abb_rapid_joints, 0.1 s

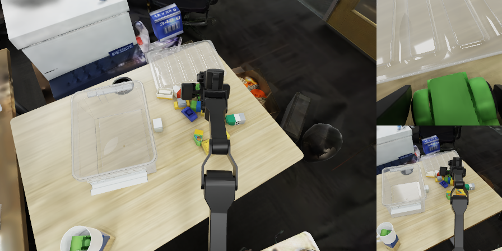R joints -24 158 131 -10 -13 3, 655 -248 31, 81 -11 -58, -26 -95 -17, 59. Camera 152 5 749, 44 -17 -88, -37 -93 0
MoveAbsJ [-23.9,157.7,130.8,-9.5,-12.9,2.6], vmax, fine, tool0;
g_MoveTo 59.4;

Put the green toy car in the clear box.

MoveAbsJ [-23.7,150.1,126.6,-12.9,-13.4,2.2], vmax, fine, tool0;
g_MoveTo 52.8;
